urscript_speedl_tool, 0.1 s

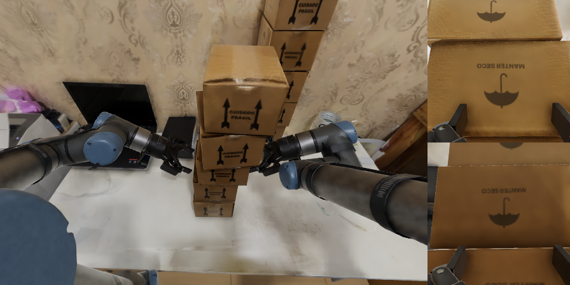R 113 506 401, -90 44 1, -1 0 -100, 88. L -77 535 415, 82 57 -2, 2 0 100, 87. Camera 745, 0 72 69, 100 0 0

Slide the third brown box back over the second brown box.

speedl(in_tool([-0.038, 0.007, -0.019, 0.00, 0.00, 0.00]), a=5) # right
rq_move(0) # right
speedl(in_tool([0.041, 0.024, 0.025, -0.06, 0.01, -0.02]), a=5) # left
rq_move(1) # left
